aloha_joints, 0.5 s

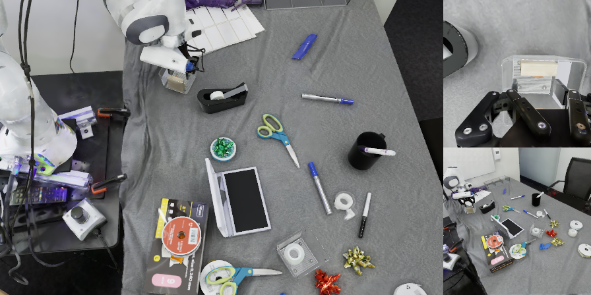R joints 42 18 -7 -147 9 166 -39, 370 241 52, 0 0 -100, -90 43 0, 60. Camera 448 -536 1046, 3 45 -89, 100 -7 0
[0.726, 0.321, -0.121, -2.570, 0.152, 2.889, -0.689, 0.68]

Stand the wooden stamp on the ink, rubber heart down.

[0.706, 0.282, -0.123, -2.635, 0.152, 2.916, -0.712, 0.68]
